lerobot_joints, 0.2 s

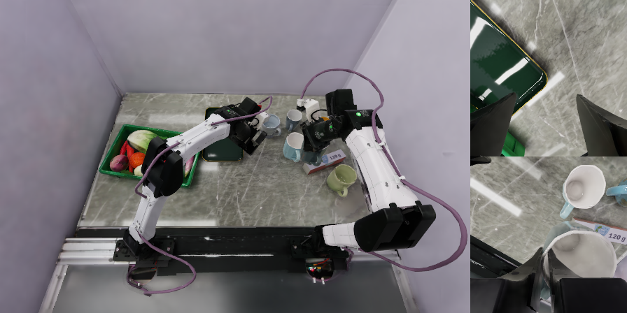R joints 4 79 81 -64 -16 -25, 293 -254 235, 42 31 -85, 56 -83 -3, 9. L joints -44 128 115 -50 0 1, 375 -52 121, 34 -34 -88, -70 -71 0, 88. Camera -124 9 863, 51 -3 -86, -2 -100 2
{"right_j1.pos": 4.5, "right_j2.pos": 79.0, "right_j3.pos": 80.6, "right_j4.pos": -64.3, "right_j5.pos": -16.0, "right_j6.pos": -24.7, "right_grip.pos": 10, "left_j1.pos": -44.2, "left_j2.pos": 127.7, "left_j3.pos": 115.2, "left_j4.pos": -49.6, "left_j5.pos": 0.4, "left_j6.pos": 0.8, "left_grip.pos": 100}

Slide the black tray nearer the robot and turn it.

{"right_j1.pos": 4.5, "right_j2.pos": 79.1, "right_j3.pos": 80.3, "right_j4.pos": -64.7, "right_j5.pos": -16.0, "right_j6.pos": -24.6, "right_grip.pos": 0, "left_j1.pos": -44.2, "left_j2.pos": 128.4, "left_j3.pos": 115.7, "left_j4.pos": -51.0, "left_j5.pos": 0.3, "left_j6.pos": 0.9, "left_grip.pos": 100}
